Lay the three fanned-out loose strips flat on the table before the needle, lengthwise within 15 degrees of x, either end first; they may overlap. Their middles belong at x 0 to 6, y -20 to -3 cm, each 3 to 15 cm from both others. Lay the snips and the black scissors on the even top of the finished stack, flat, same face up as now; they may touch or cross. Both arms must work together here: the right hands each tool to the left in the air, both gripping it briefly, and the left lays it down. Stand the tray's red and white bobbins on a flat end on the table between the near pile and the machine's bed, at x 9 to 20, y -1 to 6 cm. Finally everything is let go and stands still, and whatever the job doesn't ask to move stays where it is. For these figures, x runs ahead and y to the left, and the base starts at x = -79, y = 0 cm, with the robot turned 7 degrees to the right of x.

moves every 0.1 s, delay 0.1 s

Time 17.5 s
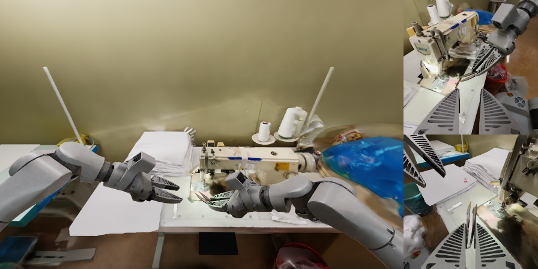C532 R510642351434568531546504589018e604593252 L479627345571568517526497403045e385566257 E500533

R524486504502469495490 L536493513503518503500e511485557
R520483506502472495490 L534493512502516502500e512484552
R515482507502475495490 L528489515503514502500
R510483506502479497490 L521491511503510501500
R506485506502483498490 L515492508502506500500
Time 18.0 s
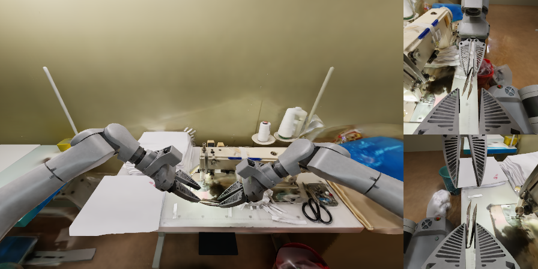C532 R518637349432573497499503600018e613579271 L494626349570571499499499400045e390561279 E500533

R504491503501489499490 L507498503e500485511
R501493503501493499490e502486514 L503499502e495481506
R501498501501497499490e505488508 L496497506
R503493509 L498498503
R501497502
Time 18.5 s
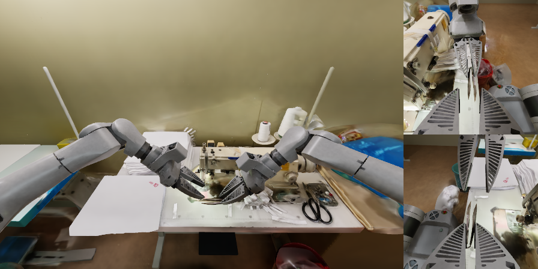C532 R519635350434575490488502599018e612575278 L495626349570572497497499400045e391557283 E500533

R500498501
R500498502
R500499501
hold
hold
hold
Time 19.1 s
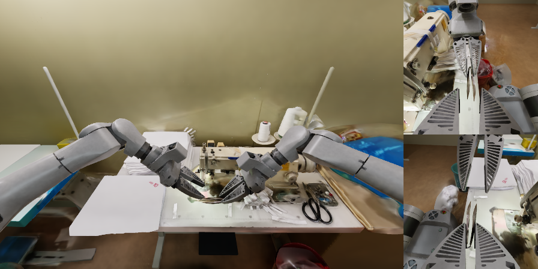C532 R519635350434575491488501599018e612575278 L496626349570571497497499400045e391557284 E500533

hold
L504503500
L507507500
L513513499500499500500
L517518499e505503505
L518520496e505503506
L516514500501499500500
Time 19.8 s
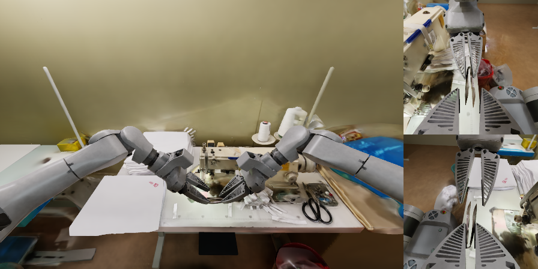C532 R519635350434575491488501599018e612575278 L502633348570572498498499400045e393559285 E500533

L513511500
L508509498
L503505499500499500491
L500503500500499500491
L500502500499500500483
